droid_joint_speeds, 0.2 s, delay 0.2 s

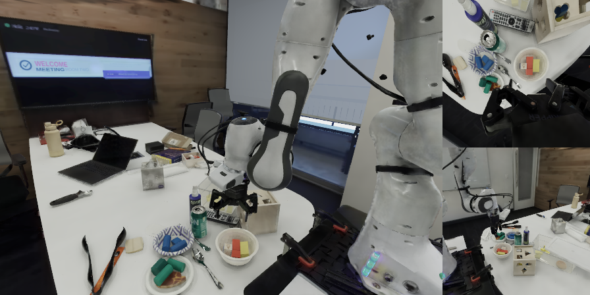R joints 48 16 -22 -157 -4 177 -105, 378 158 184, 14 -5 -99, -69 -72 -6, 88. Camera -39 578 640, 71 -62 -33, -65 -76 2

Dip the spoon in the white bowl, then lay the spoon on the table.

[0.25, 0.26, 0.04, -0.12, -0.02, 0.44, -0.46, 0.00]
